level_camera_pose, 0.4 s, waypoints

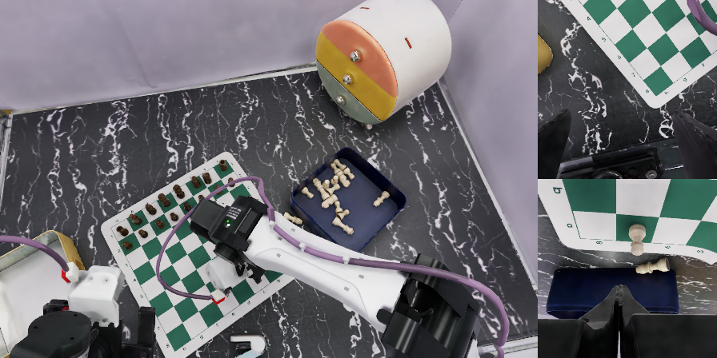R 30 687 162, 18 98 10, -61 3 79, 0. L -230 601 -2, 4 82 57, 100 1 -8, 93. Camera 754, 0 92 40, 100 0 0
R507672291518598510439503579000 L443650249504582557600501492093

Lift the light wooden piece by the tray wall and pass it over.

R517677299510599511438498578000
